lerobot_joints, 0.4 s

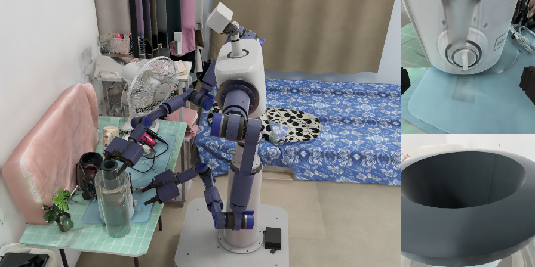R joints -51 119 -145 52 -147 21 -27, 520 316 251, 34 89 -31, 93 -36 -1, 82. L joints 73 78 -16 -91 57 91 -100, 394 266 75, 85 35 -40, 38 -93 -1, 81. Base. Camera -65 1635 1388, 13 -82 -56, -99 -15 0
{"right_j1.pos": -51.1, "right_j2.pos": 119.2, "right_j3.pos": -145.1, "right_j4.pos": 52.0, "right_j5.pos": -146.9, "right_j6.pos": 20.5, "right_j7.pos": -26.5, "right_grip.pos": 100, "left_j1.pos": 73.0, "left_j2.pos": 77.9, "left_j3.pos": -16.0, "left_j4.pos": -91.2, "left_j5.pos": 57.1, "left_j6.pos": 91.2, "left_j7.pos": -99.9, "left_grip.pos": 99, "forward.pos": 0.0, "left.pos": 0.0, "turn_left.pos": 0.0}

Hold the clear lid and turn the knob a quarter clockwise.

{"right_j1.pos": -51.0, "right_j2.pos": 119.2, "right_j3.pos": -145.3, "right_j4.pos": 51.7, "right_j5.pos": -146.8, "right_j6.pos": 20.4, "right_j7.pos": -26.6, "right_grip.pos": 94, "left_j1.pos": 73.0, "left_j2.pos": 77.9, "left_j3.pos": -16.0, "left_j4.pos": -91.2, "left_j5.pos": 57.1, "left_j6.pos": 91.2, "left_j7.pos": -99.9, "left_grip.pos": 92, "forward.pos": 0.0, "left.pos": 0.0, "turn_left.pos": 0.0}
